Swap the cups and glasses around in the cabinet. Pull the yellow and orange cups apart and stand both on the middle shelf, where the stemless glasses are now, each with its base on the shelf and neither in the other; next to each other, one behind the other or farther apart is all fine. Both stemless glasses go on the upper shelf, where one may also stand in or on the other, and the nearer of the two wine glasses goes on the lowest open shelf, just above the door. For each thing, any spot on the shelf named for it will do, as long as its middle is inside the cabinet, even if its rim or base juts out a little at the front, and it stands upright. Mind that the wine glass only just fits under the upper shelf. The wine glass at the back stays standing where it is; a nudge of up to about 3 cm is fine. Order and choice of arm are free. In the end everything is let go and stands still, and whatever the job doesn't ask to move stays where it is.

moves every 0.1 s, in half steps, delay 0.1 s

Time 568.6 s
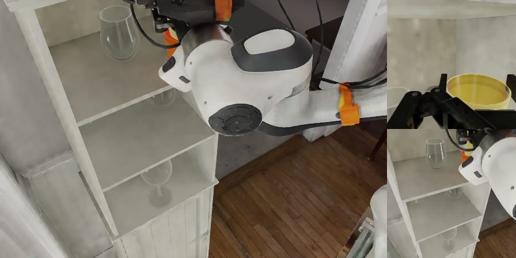C548 R496582415477498597597502523075e630586334

R515454447496480493490
R526470413494470494490
R534484388494460494490
R534518382494456494490
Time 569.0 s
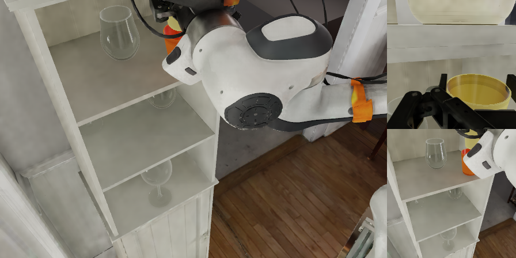C548 R496574408469497595595501531075e635587335

R529550386496456493490
R513598406496460493490
R495632419498464493490
R478654431499468496490
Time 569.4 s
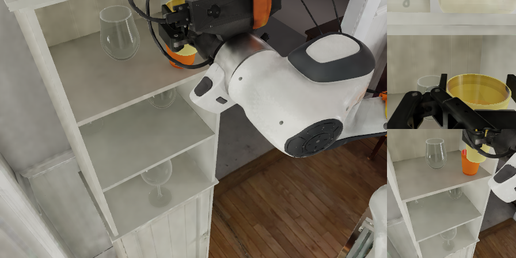C548 R497578393454499589589501546075e646591337

R468666438499468499490
R462668444499470499490
R461664448497470500490
R458660451497472500490
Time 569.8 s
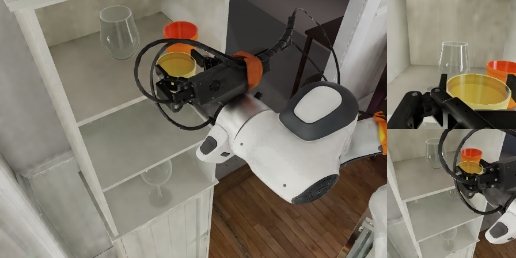C548 R492601383441499581581499559075e648592339

R454656453497472500490
R442648471496476499490
R429642490496478499490
R414622523496484499490
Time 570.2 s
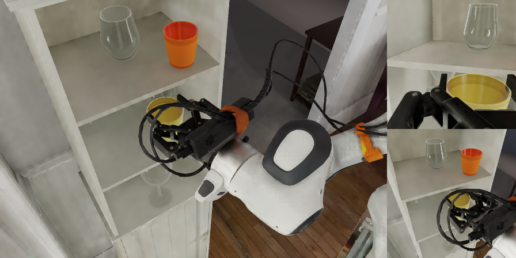C548 R485624376431499573573499569075e642590340

R402606547496488499490
R392586565497494497490
R384570577
R378564580499496499490
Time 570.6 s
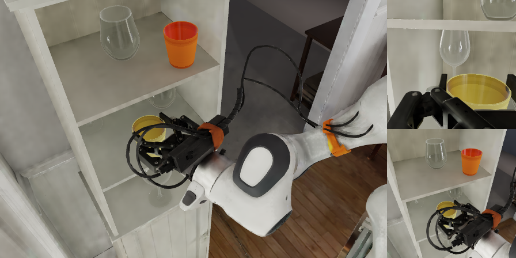C548 R473643381427500568568500573075e622585337

R377564581
R377566581
R378566582500496497490
R391564572
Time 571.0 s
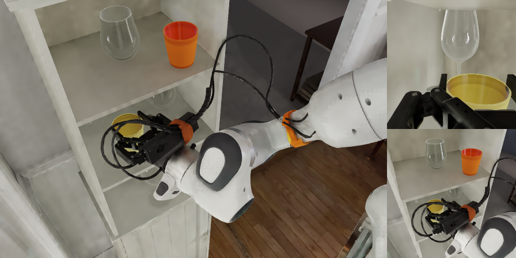C548 R458652392426500567567501574075e599585330

R405562566
R430554555
R451546545
R472526532
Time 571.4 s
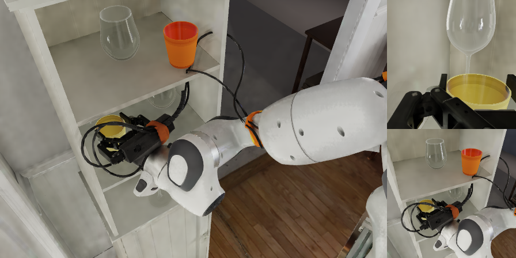C548 R445662399425499566566500575075e580591324

R486510523
R496504516
R502504513
R504504513
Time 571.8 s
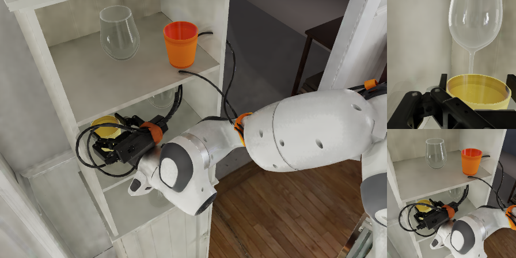C548 R442663401425498566566500575075e575594322

R504504513
R506504508
R504504504
R504504499
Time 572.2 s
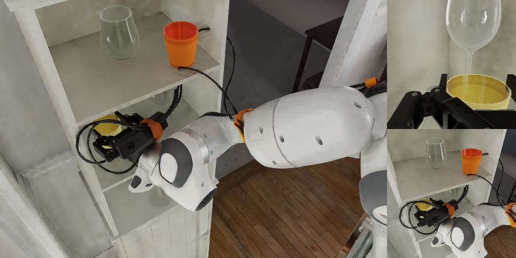C548 R442663403425500566566500575075e575594323

R504504499
R504504499
R504504499
R504504499
R504504499
R504504499
R504504499
R504504499
R504504499
R504504499500500500514
R504504499500500500514
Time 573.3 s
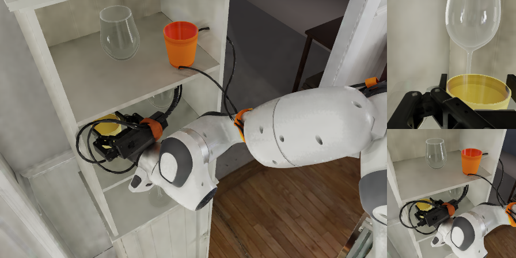C548 R442663403425500566566500575075e575594323

R504504499500500500514
R501496499501500501507
R493482499
R490476499
